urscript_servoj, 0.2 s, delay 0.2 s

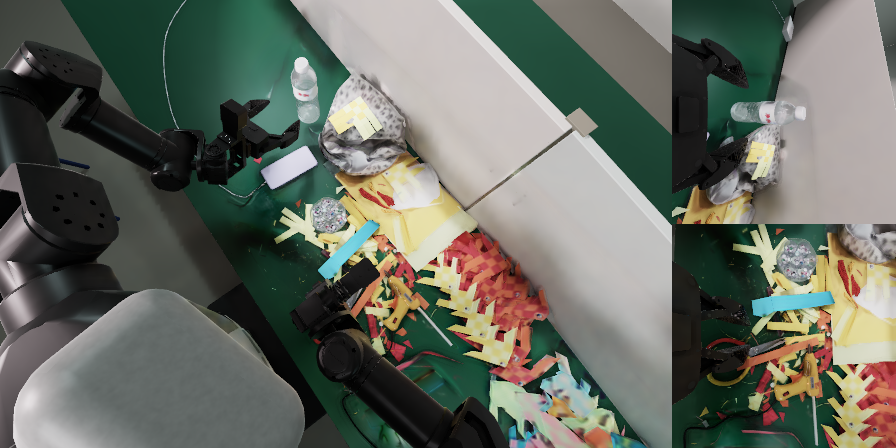R joints -64 -25 111 -120 -128 -16 -79, 253 12 51, 19 1 -98, 2 -100 -1, 36. L joints -29 81 -92 -109 71 -47 51, 418 467 139, 88 31 -35, 34 -94 1, 92. Camera 233 -11 940, 14 19 -97, 81 -58 0
servoj([-1.1173, -0.4355, 1.9428, -2.1018, -2.2377, -0.2865, -1.3829]) # right
rq_move(154) # right
servoj([-0.5004, 1.4211, -1.6048, -1.8971, 1.2468, -0.8156, 0.8885]) # left
rq_move(0) # left

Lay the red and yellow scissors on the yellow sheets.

servoj([-1.1400, -0.4499, 2.0086, -2.1543, -2.2388, -0.3658, -1.3811]) # right
rq_move(156) # right
rq_move(1) # left
